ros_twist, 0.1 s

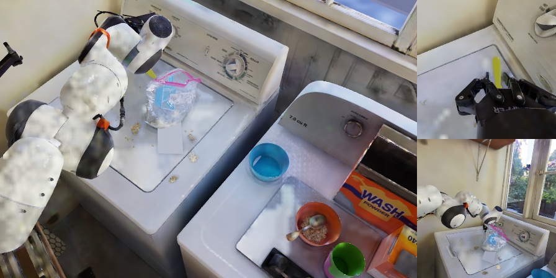R 665 579 21, 1 59 -81, 98 -15 -10, 46. Camera 293 -334 934, 33 43 -84, 80 -60 0

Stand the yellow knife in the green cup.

twist: {linear: {x: 0.001, y: 0.000, z: -0.026}, angular: {x: 0.00, y: 0.00, z: 0.00}}
gripper: {position: 0.046}
